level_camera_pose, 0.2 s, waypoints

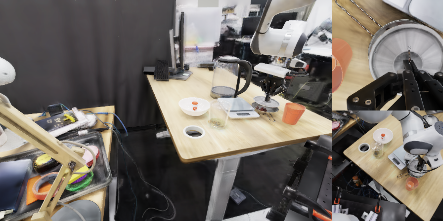R 511 343 743, -4 100 3, -49 -4 87, 4. Camera 411, 0 48 88, 100 1 0
R628586436496600503451496587004

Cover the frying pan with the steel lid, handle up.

R628588434498600502450497587000
